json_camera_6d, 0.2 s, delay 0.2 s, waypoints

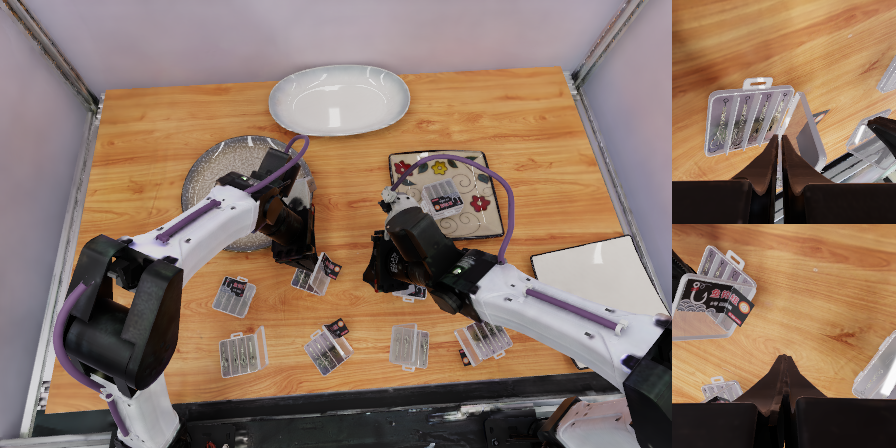R 59 90 766, -49 -6 87, 87 -6 48, 0. L -37 77 791, 48 37 80, 88 -19 -44, 0. Camera 795, 0 -40 -91
{"right": {"position": [0.059, 0.090, 0.766], "rotation": [-0.021, -0.996, -0.082, 0.874, -0.058, 0.483], "gripper": 0.000}, "left": {"position": [-0.037, 0.077, 0.791], "rotation": [0.012, -0.908, 0.419, 0.879, -0.190, -0.437], "gripper": 0.000}}

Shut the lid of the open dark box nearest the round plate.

{"right": {"position": [0.059, 0.072, 0.755], "rotation": [0.099, -0.994, -0.049, 0.834, 0.056, 0.549], "gripper": 0.000}, "left": {"position": [-0.028, 0.084, 0.793], "rotation": [-0.068, -0.886, 0.459, 0.887, -0.264, -0.379], "gripper": 0.000}}
